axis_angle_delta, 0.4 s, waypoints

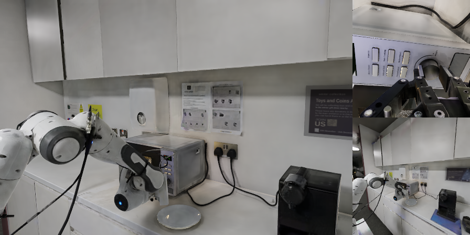R 775 -35 87, 98 15 -13, -10 -16 -98, 29. Camera -122 -770 564, 80 59 -13, 59 -81 -2

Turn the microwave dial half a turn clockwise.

position: 0.1 0.2 0.0; rotation: 0.97 0.22 -0.08 9.4; gripper: 0.0
